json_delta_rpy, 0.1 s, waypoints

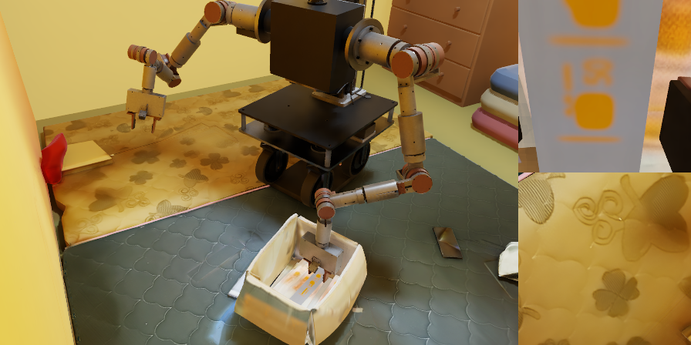R 460 -452 359, 30 -1 -96, 61 -77 20, 72. L 376 378 41, 1 -1 -100, 4 -100 1, 52. Camera 1320 938 1210, -62 -55 -56, -66 75 0

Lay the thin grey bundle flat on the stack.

{"right": {"position": {"x": -0.5, "y": 0.3, "z": -0.4}, "rotation": {"roll": 0.0, "pitch": 0.1, "yaw": 0.0}}, "left": {"position": {"x": 0.2, "y": 0.5, "z": 1.0}, "rotation": {"roll": 0.3, "pitch": 0.2, "yaw": -0.2}, "grip": 0.56}}
